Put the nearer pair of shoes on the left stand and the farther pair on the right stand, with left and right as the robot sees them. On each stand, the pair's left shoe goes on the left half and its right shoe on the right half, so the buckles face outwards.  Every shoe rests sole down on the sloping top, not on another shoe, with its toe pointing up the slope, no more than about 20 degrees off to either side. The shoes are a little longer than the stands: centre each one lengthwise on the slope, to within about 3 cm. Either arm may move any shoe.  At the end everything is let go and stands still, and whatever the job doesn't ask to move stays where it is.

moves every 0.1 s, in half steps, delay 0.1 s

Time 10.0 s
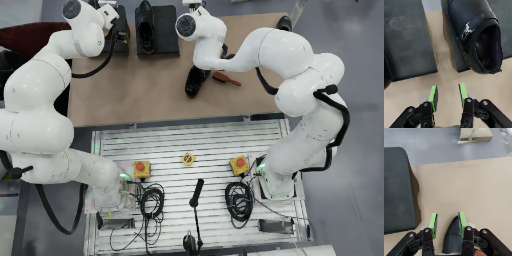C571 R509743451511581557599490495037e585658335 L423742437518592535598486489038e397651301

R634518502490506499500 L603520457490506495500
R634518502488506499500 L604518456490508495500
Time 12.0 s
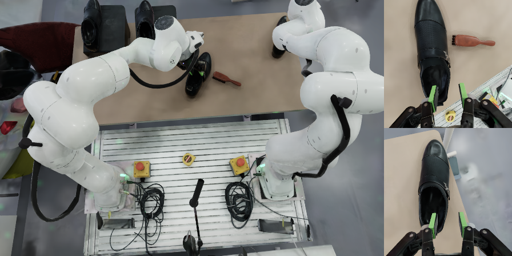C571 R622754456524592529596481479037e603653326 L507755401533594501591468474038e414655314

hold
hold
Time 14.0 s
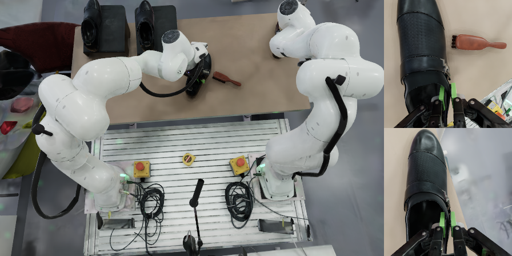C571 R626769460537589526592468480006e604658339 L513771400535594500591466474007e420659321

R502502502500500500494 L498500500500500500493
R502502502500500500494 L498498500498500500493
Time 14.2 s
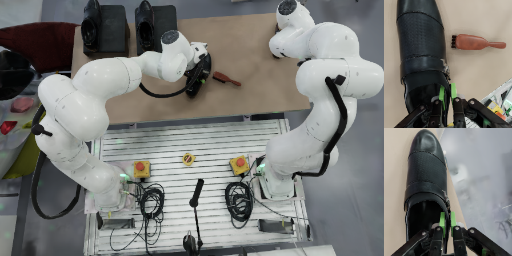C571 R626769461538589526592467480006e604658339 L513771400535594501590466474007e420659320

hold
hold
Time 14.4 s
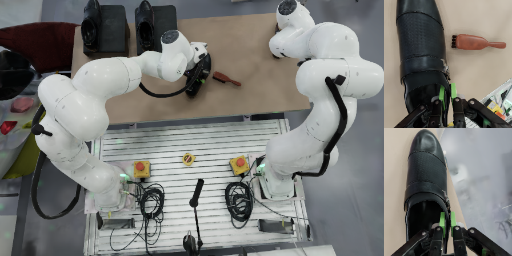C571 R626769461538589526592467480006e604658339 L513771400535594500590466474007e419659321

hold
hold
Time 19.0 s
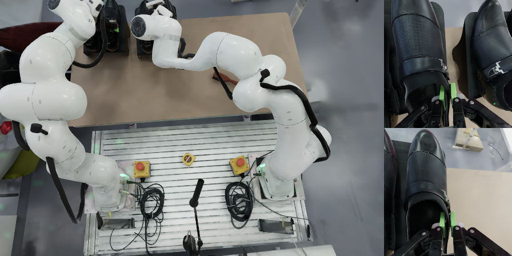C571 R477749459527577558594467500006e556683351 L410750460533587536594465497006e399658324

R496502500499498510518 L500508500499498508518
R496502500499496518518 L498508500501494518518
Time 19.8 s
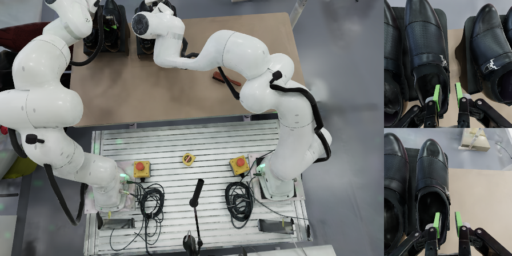C571 R474739453520578559597474502024e560676347 L407739457527589537596472499025e398655317

R489466465498500500532 L482458473498500502532
R493480479498500500532 L491476481498500502532
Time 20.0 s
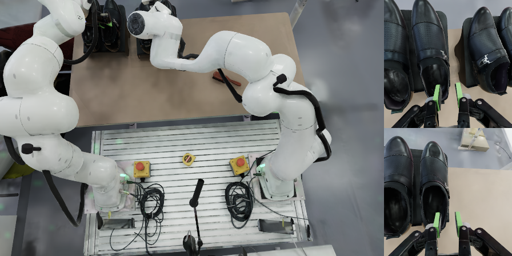C571 R473733448520578559597474501026e561674344 L405732454527589537596472499026e397653312

R496498494498500500529 L497498492498500502530
R498504498498500500521 L498504494498502502521
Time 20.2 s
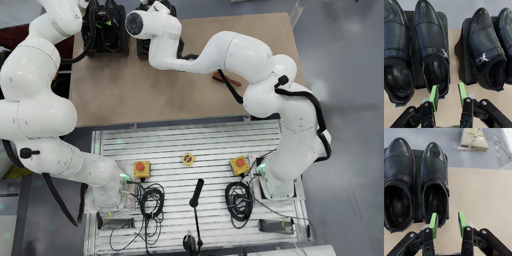C571 R473731446520578559597474501040e561673343 L404730452526589537596472499040e396653311

R498504498498500500512 L498504496498502502513
R498504500 L498504496
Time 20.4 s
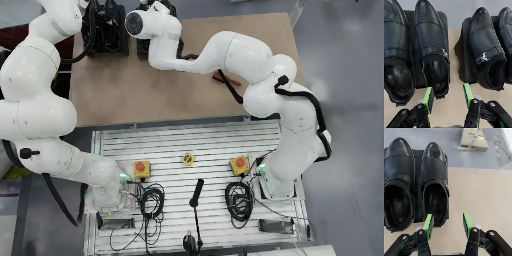C571 R473731446520578559597474501054e561673343 L404730452526589537596472499055e396653311

R498504500 L498504498
R498506498 L498506496
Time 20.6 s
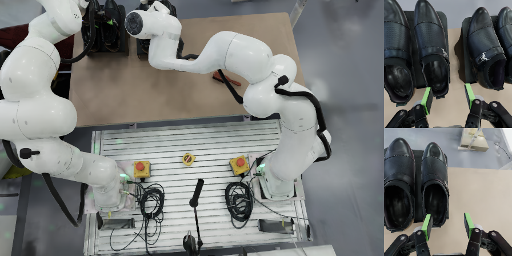C571 R473731446520578559597474501056e561673343 L404730452526589537596472499057e396653311

R498504500 L498504498
hold
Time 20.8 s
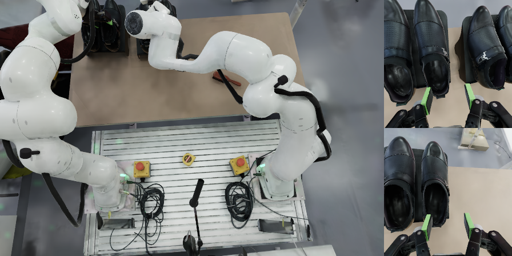C571 R472732446520579558597474502056e561673343 L404731452526590536596473499057e396653311

hold
hold
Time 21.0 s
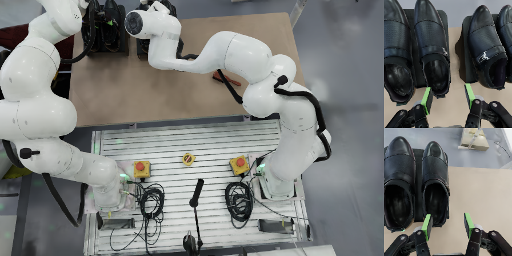C571 R472731446520579558597474502056e561673343 L404731452526590536596473499057e396653311

hold
hold
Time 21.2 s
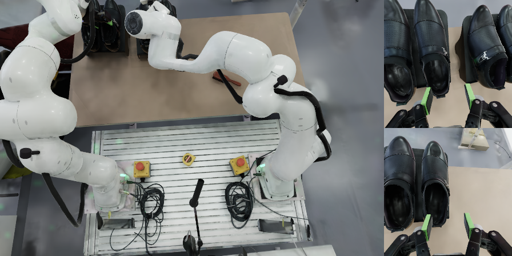C571 R472732446520579558597474502056e561673343 L404731452526590536596473499057e396653311

hold
hold
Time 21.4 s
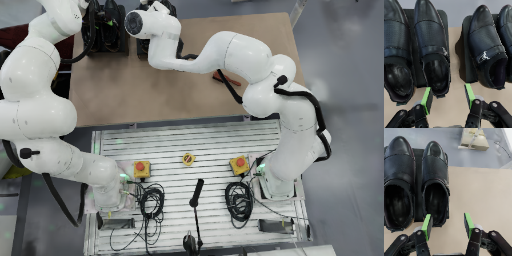C571 R472732446520579558597474502056e560673343 L404731452526590536596473499057e396653311

hold
hold
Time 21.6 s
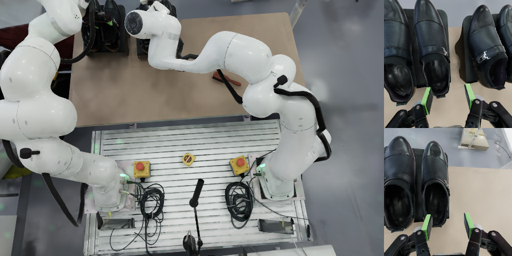C571 R472732446520579558597474502056e560673343 L404731452526590536596473499057e396653311

hold
hold
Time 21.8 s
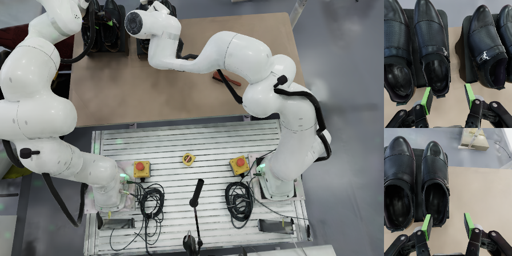C571 R472732446520579558597474502056e560673343 L404731452526590536596473499057e396653311

hold
hold
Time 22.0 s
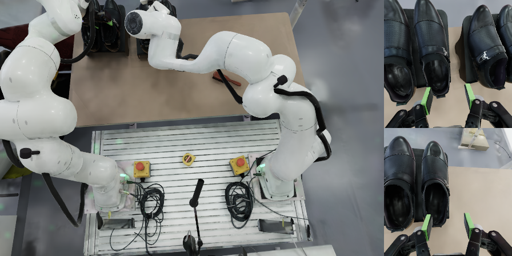C571 R472732446520579558597474502056e560673343 L404731452526590536596473499057e396653311

hold
hold
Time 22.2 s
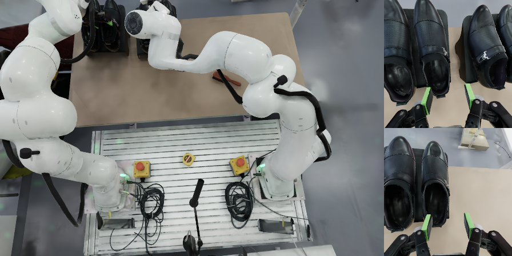C571 R472732446520579558597474502056e560673343 L404731452526590536596473499057e396653311

done
